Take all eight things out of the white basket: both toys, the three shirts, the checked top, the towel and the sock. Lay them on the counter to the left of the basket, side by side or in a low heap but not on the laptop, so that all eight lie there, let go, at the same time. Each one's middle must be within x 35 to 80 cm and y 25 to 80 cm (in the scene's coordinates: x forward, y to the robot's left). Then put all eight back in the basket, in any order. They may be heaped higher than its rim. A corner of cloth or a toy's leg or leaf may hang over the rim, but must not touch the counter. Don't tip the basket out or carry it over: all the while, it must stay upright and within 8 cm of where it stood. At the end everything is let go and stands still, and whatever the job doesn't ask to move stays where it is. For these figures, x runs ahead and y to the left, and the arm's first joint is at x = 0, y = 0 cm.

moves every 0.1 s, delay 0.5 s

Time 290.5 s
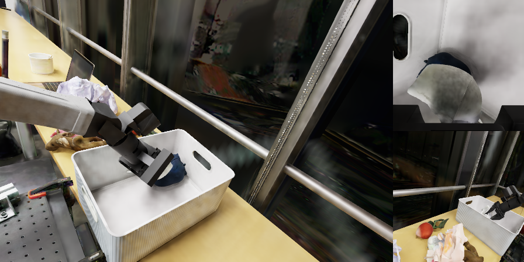C529 R482607378540579546455561434032

R464446513504491494490
R461460513503490496490
R458464517503489496490
R454464522504488495490
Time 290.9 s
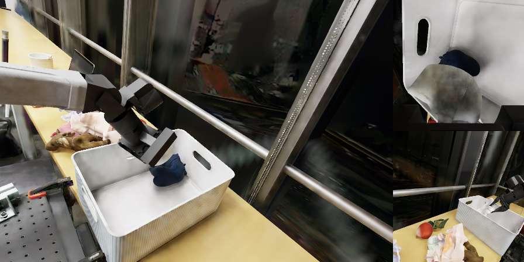C529 R480592378540579546456561434032

R453463525506487494490
R451466528506486495490
R465469520506489495490
R467471518506490495490
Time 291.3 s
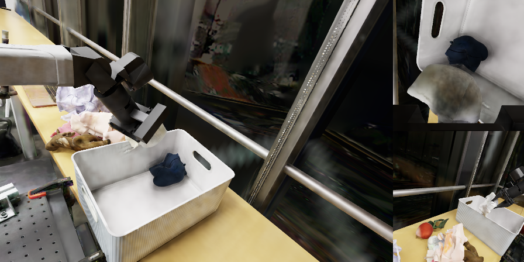C529 R469583383536580548461560430032

R500500500500500500490
R500500500500500500490
hold
R499497500
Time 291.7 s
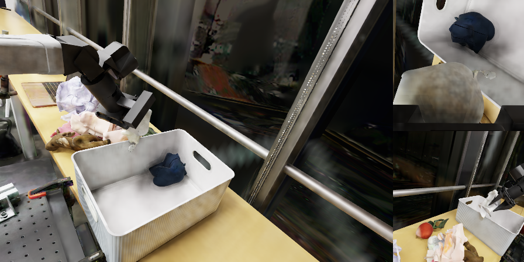C529 R458582390531580552469560426032

R500494500
R500494500
R500494500
R500493501
